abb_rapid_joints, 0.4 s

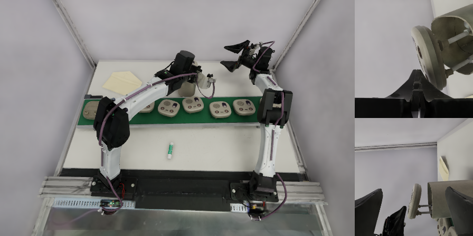R joints -4 147 120 25 -57 90, 637 -193 196, 61 79 -2, -4 0 -100, 88. L joints -37 115 101 -14 -9 85, 505 -1 238, 77 -38 -51, -45 24 -86, 0. Camera -124 11 844, 50 3 -87, 5 -100 -1
T_ROB_R: MoveAbsJ [-4.3,147.1,120.3,24.8,-56.6,90.4], vmax, fine, tool0;
T_ROB_R: g_MoveTo 88.2;
T_ROB_L: MoveAbsJ [-37.5,114.9,101.2,-14.0,-9.0,84.9], vmax, fine, tool0;
T_ROB_L: g_MoveTo 0.0;

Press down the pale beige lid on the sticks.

T_ROB_L: MoveAbsJ [-37.2,116.8,97.4,-14.2,-7.7,84.5], vmax, fine, tool0;
